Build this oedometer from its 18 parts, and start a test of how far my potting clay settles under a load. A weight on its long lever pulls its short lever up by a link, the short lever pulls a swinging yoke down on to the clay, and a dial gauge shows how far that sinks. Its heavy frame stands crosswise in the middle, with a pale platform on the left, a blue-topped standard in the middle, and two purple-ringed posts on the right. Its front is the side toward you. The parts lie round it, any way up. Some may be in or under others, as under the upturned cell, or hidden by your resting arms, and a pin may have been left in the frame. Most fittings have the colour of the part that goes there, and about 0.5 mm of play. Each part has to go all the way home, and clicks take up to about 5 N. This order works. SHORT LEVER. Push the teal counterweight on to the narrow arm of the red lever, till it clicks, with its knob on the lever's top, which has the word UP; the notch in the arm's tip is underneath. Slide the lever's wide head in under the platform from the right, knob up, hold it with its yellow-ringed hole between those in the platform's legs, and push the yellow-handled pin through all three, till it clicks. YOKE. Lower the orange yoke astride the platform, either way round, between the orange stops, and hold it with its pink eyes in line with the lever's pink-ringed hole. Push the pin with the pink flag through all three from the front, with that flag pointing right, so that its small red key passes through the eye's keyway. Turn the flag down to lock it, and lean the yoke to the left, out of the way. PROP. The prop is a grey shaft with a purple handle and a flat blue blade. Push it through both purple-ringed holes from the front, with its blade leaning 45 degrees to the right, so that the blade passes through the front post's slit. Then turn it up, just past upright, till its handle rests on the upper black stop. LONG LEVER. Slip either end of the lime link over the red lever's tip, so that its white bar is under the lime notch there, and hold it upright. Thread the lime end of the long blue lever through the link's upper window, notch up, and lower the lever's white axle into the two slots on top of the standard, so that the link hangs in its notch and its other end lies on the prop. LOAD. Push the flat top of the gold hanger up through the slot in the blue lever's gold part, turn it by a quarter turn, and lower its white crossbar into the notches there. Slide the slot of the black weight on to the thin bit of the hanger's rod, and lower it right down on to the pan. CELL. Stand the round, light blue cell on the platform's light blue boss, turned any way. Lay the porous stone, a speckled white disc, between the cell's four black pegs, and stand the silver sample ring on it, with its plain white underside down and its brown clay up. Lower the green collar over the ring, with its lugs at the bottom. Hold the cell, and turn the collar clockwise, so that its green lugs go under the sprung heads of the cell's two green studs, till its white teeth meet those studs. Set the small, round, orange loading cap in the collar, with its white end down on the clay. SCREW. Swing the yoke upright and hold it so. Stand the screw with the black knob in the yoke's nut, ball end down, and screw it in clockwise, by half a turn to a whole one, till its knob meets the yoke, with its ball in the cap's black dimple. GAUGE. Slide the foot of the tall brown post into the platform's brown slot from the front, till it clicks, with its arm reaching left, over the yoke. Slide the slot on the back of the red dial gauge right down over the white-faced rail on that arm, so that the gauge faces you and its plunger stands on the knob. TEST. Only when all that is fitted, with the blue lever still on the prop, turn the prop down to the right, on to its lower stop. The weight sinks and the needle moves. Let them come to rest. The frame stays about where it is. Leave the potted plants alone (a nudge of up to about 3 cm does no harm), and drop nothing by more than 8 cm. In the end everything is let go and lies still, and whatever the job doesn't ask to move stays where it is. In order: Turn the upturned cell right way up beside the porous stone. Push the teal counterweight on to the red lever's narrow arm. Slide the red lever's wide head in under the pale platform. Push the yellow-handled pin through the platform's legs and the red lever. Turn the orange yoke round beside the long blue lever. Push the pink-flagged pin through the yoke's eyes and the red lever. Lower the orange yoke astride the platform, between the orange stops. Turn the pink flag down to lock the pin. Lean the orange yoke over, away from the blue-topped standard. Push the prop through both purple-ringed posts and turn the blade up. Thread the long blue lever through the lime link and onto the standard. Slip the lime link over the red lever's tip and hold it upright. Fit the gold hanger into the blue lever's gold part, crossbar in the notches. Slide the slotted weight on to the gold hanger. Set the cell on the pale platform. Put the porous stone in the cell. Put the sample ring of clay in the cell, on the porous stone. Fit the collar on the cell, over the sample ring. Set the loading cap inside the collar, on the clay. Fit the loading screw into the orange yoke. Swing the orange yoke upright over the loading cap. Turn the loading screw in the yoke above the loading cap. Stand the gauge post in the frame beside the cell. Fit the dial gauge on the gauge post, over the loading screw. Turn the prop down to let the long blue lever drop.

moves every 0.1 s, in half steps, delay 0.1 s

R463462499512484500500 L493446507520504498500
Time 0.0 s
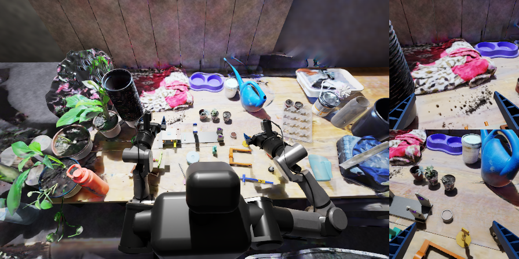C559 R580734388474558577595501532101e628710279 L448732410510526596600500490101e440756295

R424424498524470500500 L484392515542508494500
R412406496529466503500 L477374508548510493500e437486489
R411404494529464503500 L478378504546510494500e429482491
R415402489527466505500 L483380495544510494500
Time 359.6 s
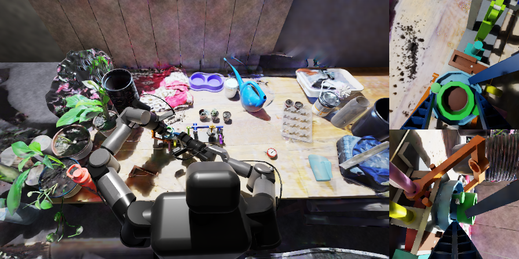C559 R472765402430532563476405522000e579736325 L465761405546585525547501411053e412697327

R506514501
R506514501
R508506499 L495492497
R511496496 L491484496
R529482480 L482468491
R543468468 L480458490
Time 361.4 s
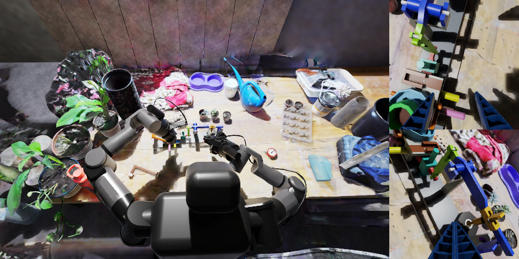C559 R527755389456560567545451574000e610728307 L482756386543589516531502405049e411693327

R626478487472528525500 L599512419498528509493
R626480487472524525500 L595516421498526509500
R628478489476522525500e563408423 L593526420499526508500
R630480488478520522500e549410424 L593530420500526510500
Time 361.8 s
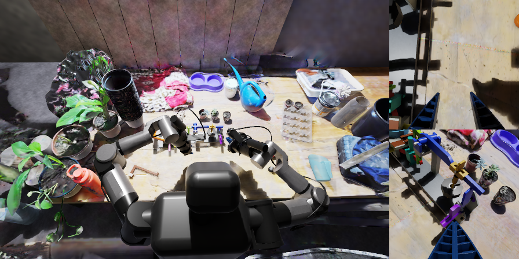C559 R551750386453565560565479573000e623716294 L502759369539592507512503401039e420695333

R629484484479514520500 L593536420498526511500
R627484485481512520500 L593538422500526510500e589532528
R580492493490510510500 L589542422500526510500e594536523
R527496503498506502500 L593540420498526509500
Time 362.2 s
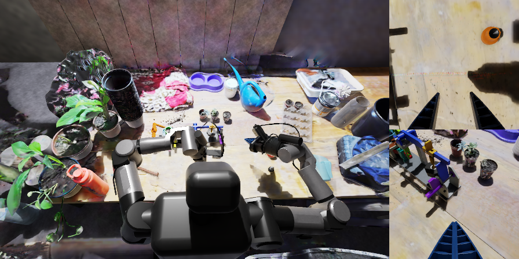C559 R574747382449566555573500568000e629705282 L521766353533594500494502400039e437699339

L588542425498526511500
L590542424498526511500
L551526456499514506500
R498496500 L514508487
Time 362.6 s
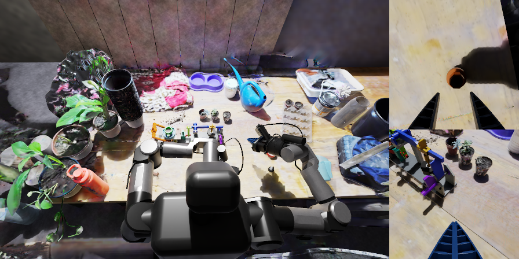C559 R576747382449566555574500567000e630705281 L538774337526596493477499403039e456704340

L499500506
L499500504
hold
hold
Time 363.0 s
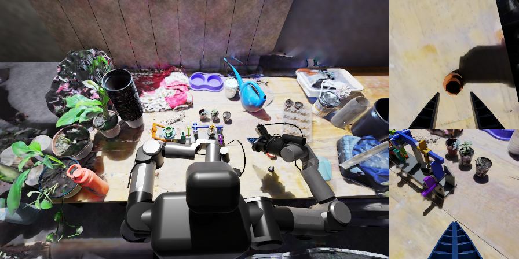C559 R576747383449566556574500567000e630705281 L539774337526596493476500403039e458704340

hold
L503516504502504500500
L505530503502508502500
L508530497
L507524495
L505518495
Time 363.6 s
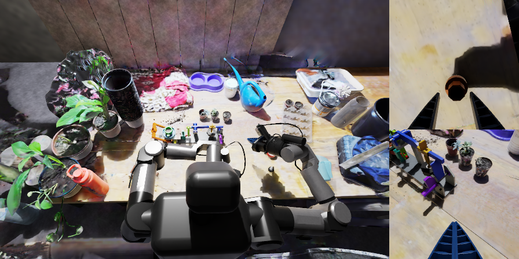C559 R576747382449566556574500567000e630705281 L540779338525597494473501404039e460706340

L505516495
L506510497498500498461
L503504495498500498461
L503500495500500500477
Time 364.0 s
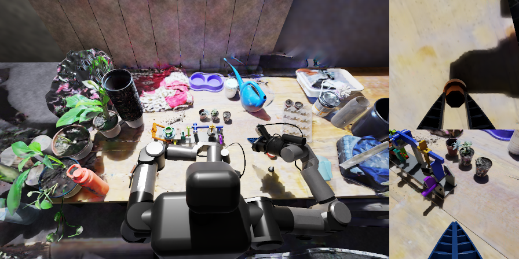C559 R576747382449566556574500567000e630705281 L540781338525597493473500404023e460707339

L501500496500502500479
L501502496500502500479
L501502496500500500479
L502496498
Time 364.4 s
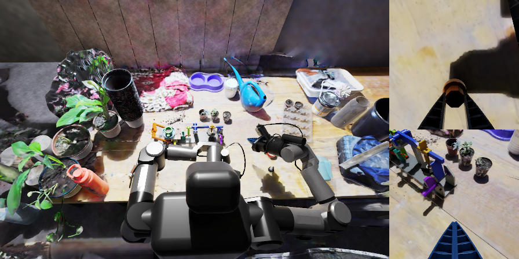C559 R576747382449566556574500567000e630705281 L540781338525597494473501404022e460707339

L502490498
L502474498
L502462500
L501450504
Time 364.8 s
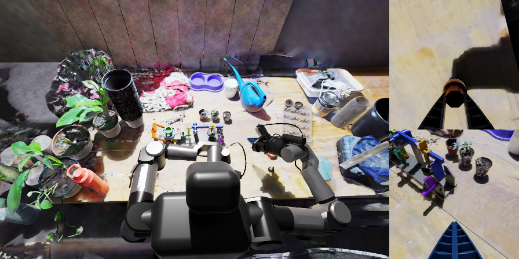C559 R576747382449566556574500567000e630705281 L540778337524597493473500404022e461706340

L501444504
L503462504
L503486504
hold
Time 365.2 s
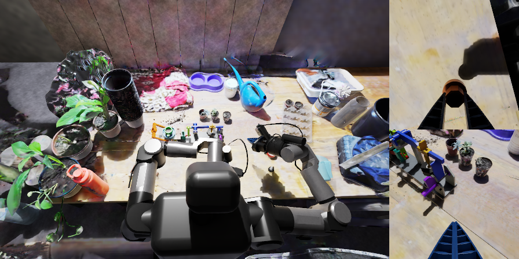C559 R576747382449566556574500567000e630705281 L540771337525597493473500404022e460701341

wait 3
L475474543498486502490
L448452583499472506490
L434448608501466506490
L433454600501466504490
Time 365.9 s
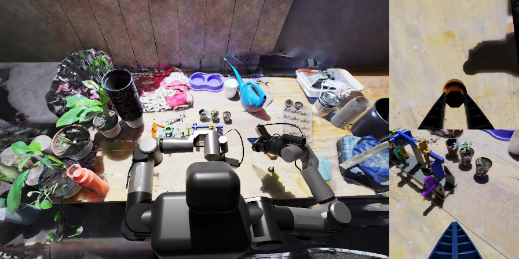C559 R576747382449566556574500567000e630705281 L533765348522597496485499401022e456698341

L427462599501466504490
L424464595501466504490e461490499
L417468593500464502490e459494497
L414472587500464500490
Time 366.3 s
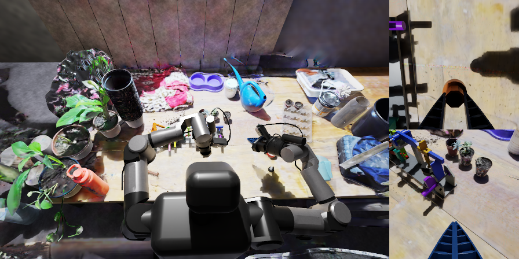C559 R576747382449566556574500567000e630705281 L518756368520598501510499400022e447693341

L406476585500462500490
L403480581500462498490
L398484576500464498490
L393488573502464498490
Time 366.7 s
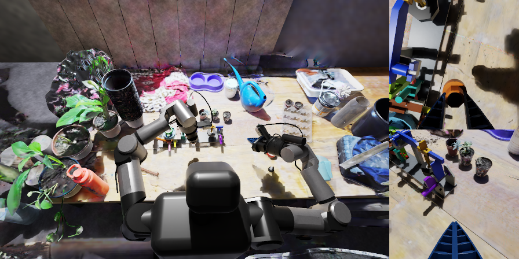C559 R576747382449566556574500567000e630705281 L498751385519598507536499407022e438691340

L390492567501462496490
L388498563501462496490
L387508558503462495490
L385518552505464495490
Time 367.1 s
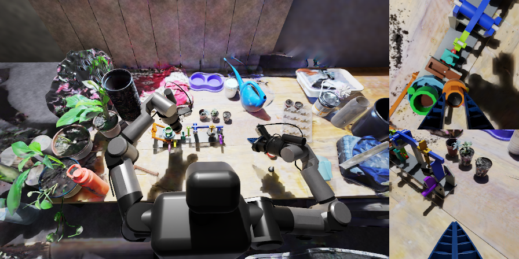C559 R576747382449566556574500567000e630705281 L476750399519597513559499420022e430690337

L430514527502478498490
L477506506500494500490
hold
hold
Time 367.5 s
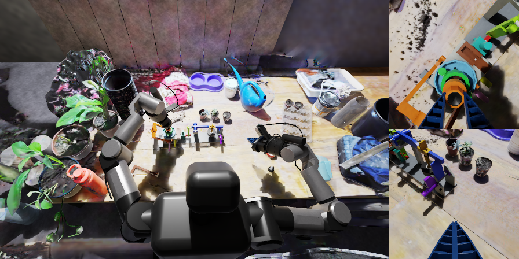C559 R576747382449566556574500567000e630705281 L464751404518597517569500428022e425690335

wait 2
L502508500
L502514500
L500510500
L500504500
hold
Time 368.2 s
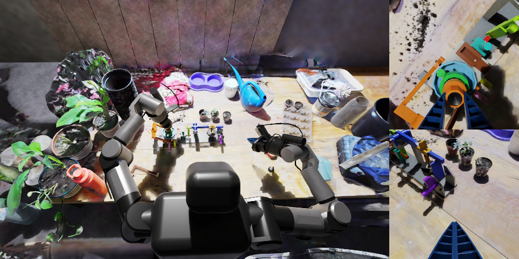C559 R576747382449566556574500567000e630705281 L464753404519597517569499428022e425691335

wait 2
L498504500
L500506498
L500506498
L500506498
L498506500
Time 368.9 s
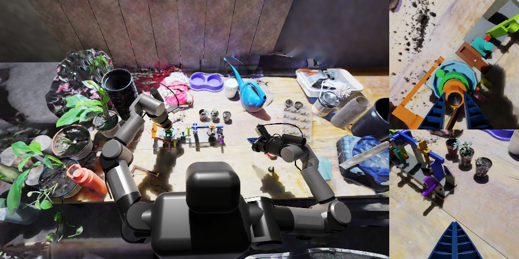C559 R576747382449566556574500567000e630705281 L464754404519597517569500428022e425692335

L498506498
L498508498
L498508498
L500510500
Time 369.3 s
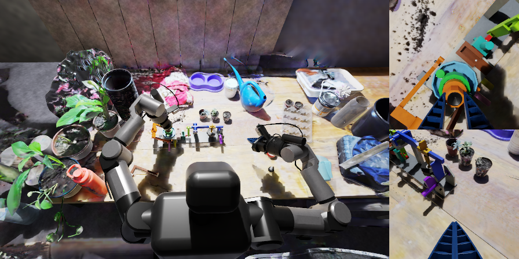C559 R576747382449566556574500567000e630705281 L464755404519597517569500428022e425692335

L500512500
L500514498
L500512498
L500508500
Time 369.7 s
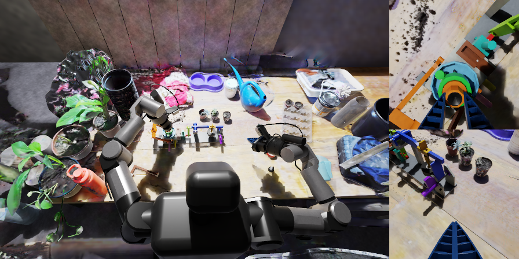C559 R576747382449566556574500567000e630705281 L464757404519597517569500428022e424693335

L500508500
L500508500
L500508498
L500504498
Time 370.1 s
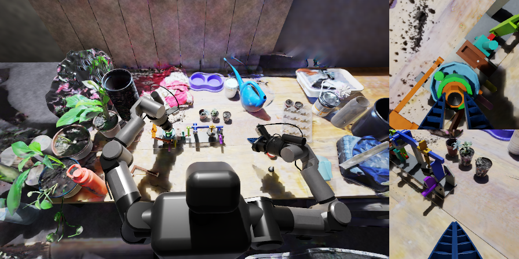C559 R576747382449566556574500567000e630705281 L464758404519597517569500428022e424694335

hold
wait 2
L500502500498500498514
L500502500498500498507
hold
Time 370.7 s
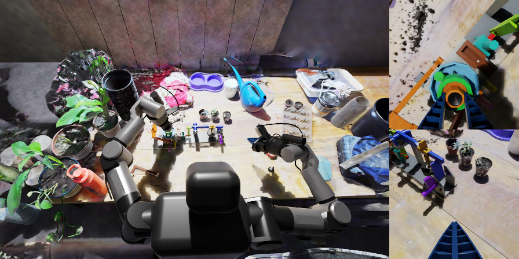C559 R576747382449566556574500567000e630705281 L464759404519597517569499428027e424694335

hold
hold
hold
hold
R534520475495502493500 L498490498
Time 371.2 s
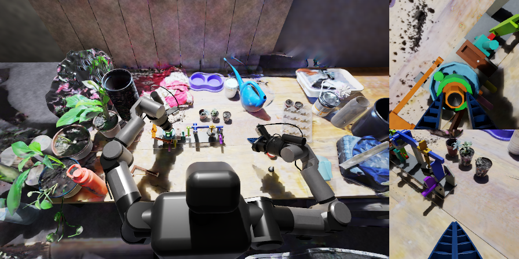C559 R576747382449566556574500567000e630705280 L464759404519597517569499428029e425694335

R568540449488504488500 L497482496
R582550436485504486523 L493464495
R584548438485504486523 L493450495
R584548438486504488516 L507440495501494482500
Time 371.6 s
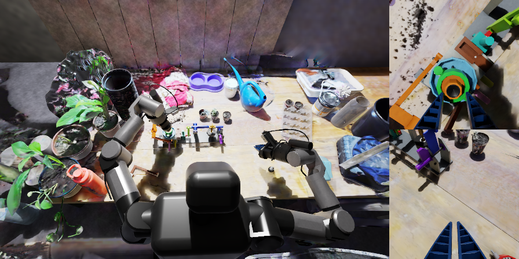C559 R589754373456574551575499567013e630704273 L463755402519597516569498428029e423693334

R582546438486504488500 L525436493501486461500
R582548438486504490500 L523436492501482451500
R584546438486504488500 L521438490501484449500
R582548436484504491500 L510428490503484449500
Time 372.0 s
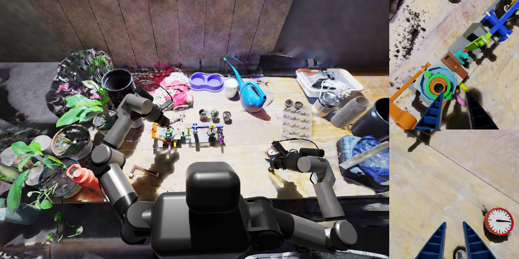C559 R606764360463582544575499566022e629705264 L468742400544588518572478434029e415692330

R582546438484502491500 L504418489503482449500
R548528463491502496500 L489410484509484448500e438532442
R514508489 L481406475515488448500e436538430
L460434448527494460500
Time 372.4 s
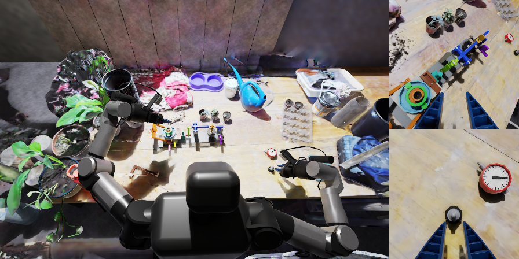C559 R618771350468587538576500565022e628705260 L469723397572564528565453440029e403696318

L445462425538498475500
L431520423533494500500
Re498512500 L423560435528490517500
Re496514501 L415574449520488529500e471500389
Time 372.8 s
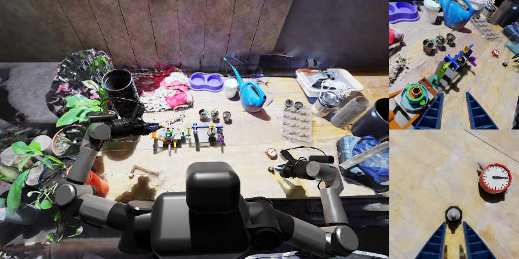C559 R618771350468587537576500565022e628705260 L458719384577546544562463430029e389701294

R501498504 L408574462512484532500e483498406
L402564475511482537500
L398564478508482541500
L422576484506488533500
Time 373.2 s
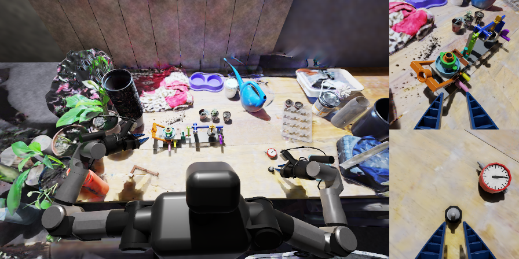C559 R618771350468587538576500565022e628706260 L438734377558558557576487436029e385699276

L447590489502492524500
L476558492500496510500
L497518494e503516495
Le502512500
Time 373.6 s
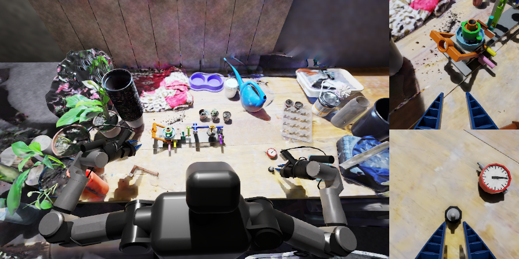C559 R618771351468587538576500565022e628707260 L428747375546565561580500440029e385700269

L502494502
L502494502
L502496502
hold
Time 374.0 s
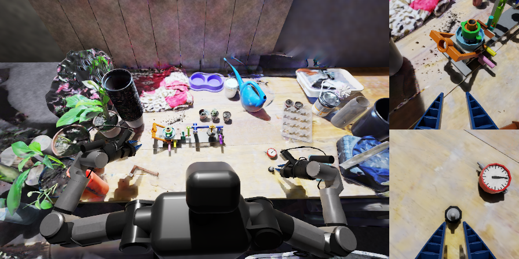C559 R618771350468587538576500565022e628707260 L428747375546564561580500440029e385701269

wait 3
R491510504499508494500
R483522509496514491500
R479528506497504494500
R485526507
R491518508
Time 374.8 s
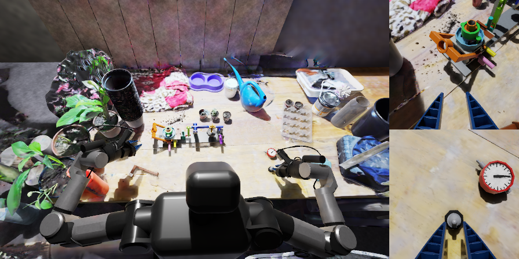C559 R616775352474589538580498560022e628707261 L428747375546564561580500440029e385701269

R495514507
R497508505500500500477
R498502502500500500477
R500500502500500500490
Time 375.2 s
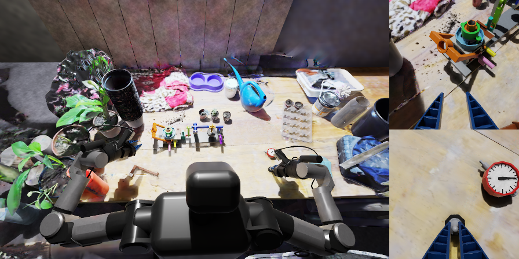C559 R615777353474589538580498560009e628708262 L428747375546564561580500440029e385701269

R500500500500500500493
R500500500500500500493
R500500500500500500493
R500494500
R500490500
R500476500
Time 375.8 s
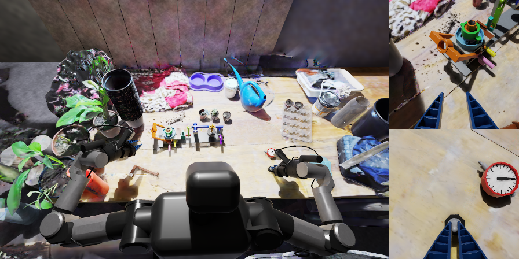C559 R615777353474588539580498560008e628707262 L428747375546564561580500440029e385701269

R500464498
R500452500
R500446500
R500466502
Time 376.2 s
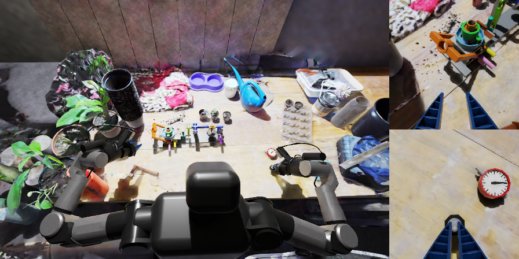C559 R615769353473588538580498560008e628705262 L428747375546564561580500440029e385701269

R500490502
hold
hold
R450494507500516520493 L504456499490492479500
R401488516499532539493 L508414499480484459500
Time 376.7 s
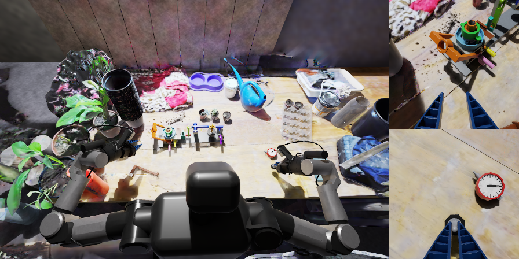C559 R613766354472588539582500557008e628704262 L429745375548564560580496440029e385701270

R380484520500532547493 L529412503479484455500
R380484522501530549493 L557432500478486455500
R382484522499528549493 L584464495473488454520
R382482520495526552493 L601488494473490454520
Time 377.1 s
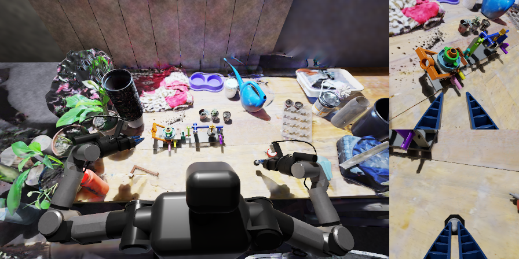C559 R590763358455576547589530535008e627710261 L438729375561555557579459454033e384698273

R382482522493524552493 L608502490470492457511e503526528
R382482522493522552493 L610502492470494457500e506534533
R382482520492520554493e474562511 L615500493469496455500
R382482520490518555493e466568514 L614502491465498456500
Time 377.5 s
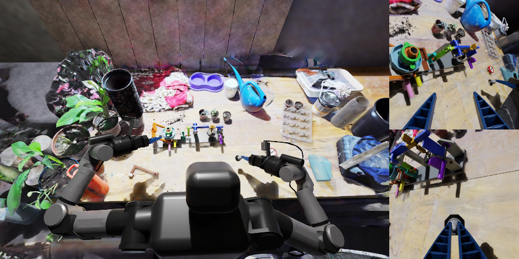C559 R566759363439558554575564516008e623719262 L460728374574544550562427472048e385702279

R380482522488516555493 L616502489466500458500
R380480520486514555493 L616502489464502460500
R380480520484510556493 L600532490462506460500
R380478520482506556493 L584558493462506462500e549604536
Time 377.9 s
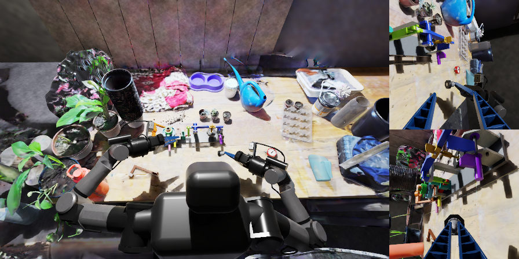C559 R542756367427537557545590500008e615733266 L483729372586531541536407495048e389711288

R382480522480504555493 L548592497457506463500e560616517
R382480522480502555493 L520608498457508463500
R382480522478500555493 L502572502472504479500
R382480522476498555493 L502524498491500494500
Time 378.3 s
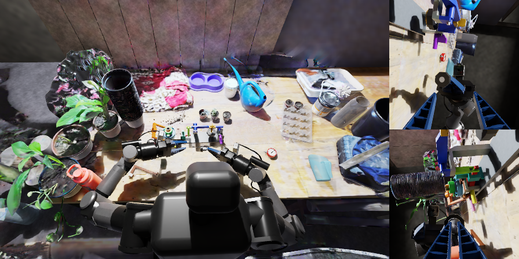C559 R518753371418514556506598484008e602746272 L492746372594519529513403521048e400730292

R429486513488498533493
R476492504498498511493
R498496502
R498496502
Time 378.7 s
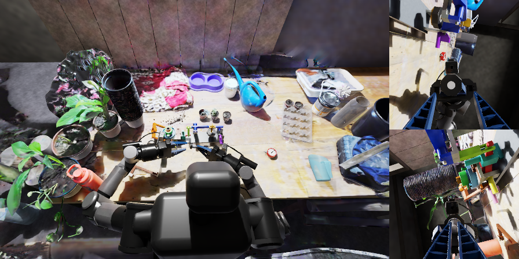C559 R506751373416503554487596476008e592753276 L492748371594518529511403523048e401732292

hold
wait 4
L511504506500502502500
L520506509498504502500
L520506510
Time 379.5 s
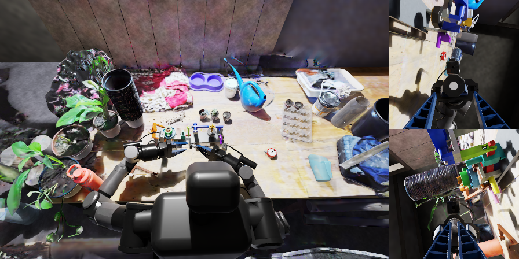C559 R506750373416502554487596476008e592753276 L493748372594518528512403523048e401732293

L511506506
L509504504
L511504506
L515504505
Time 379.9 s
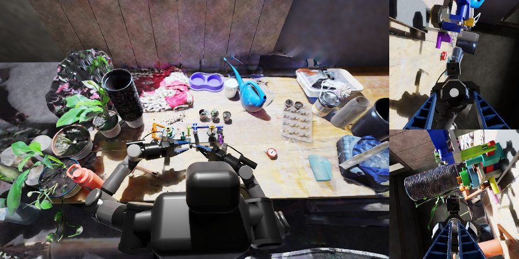C559 R506750373416502554487596476008e592753276 L496749373594519527512404523048e403733296

L513504506
L513504506
L507504503500502500460
L502502502500502500460
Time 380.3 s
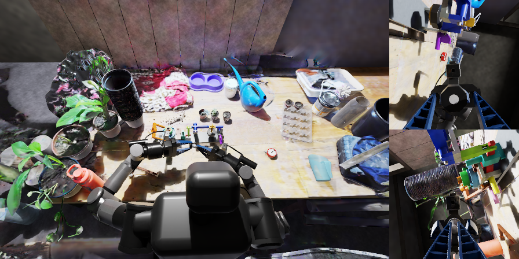C559 R506750373416502554487596476008e592753276 L499749374594519527512403523041e404734297

L500500502498500500467
L500500502500500500469
L498500502500500500469
L498500500500500500469
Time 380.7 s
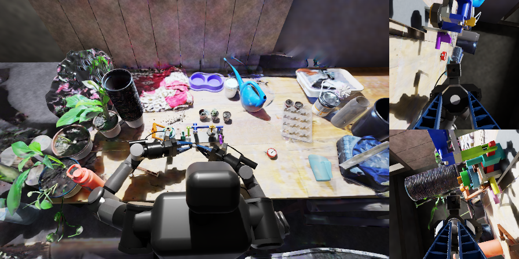C559 R506750374416502554487596476008e592753276 L499750374595518526512404523032e405734297

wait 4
R500502500500500500514
R500502500500500500513
R500500500500500500510
hold
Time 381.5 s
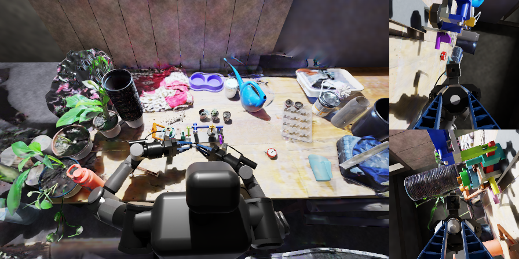C559 R506750374416502554487596476019e592753276 L499749374595518526512403523032e405734297

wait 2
R509500494
R516500489
R520502488
R519502490
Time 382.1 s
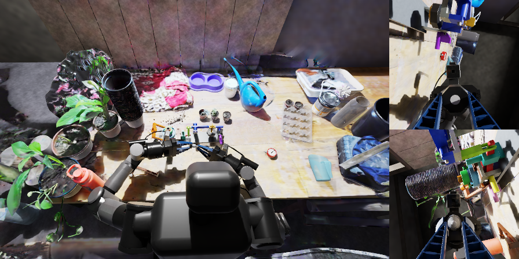C559 R508750372416502554487596476019e592753274 L499749374595518526512404523032e405734297

R517502493
R515502493
R513502494
R513500494
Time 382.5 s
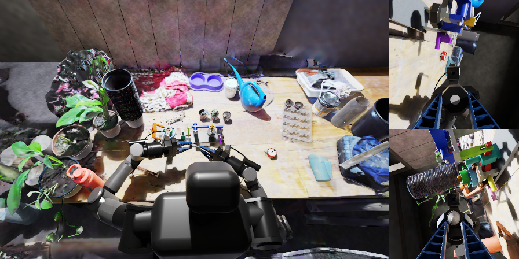C559 R510750370416502554487596476019e594752272 L499749374595518526512404523032e405734297

R513500494
R509502496
R506502499
hold
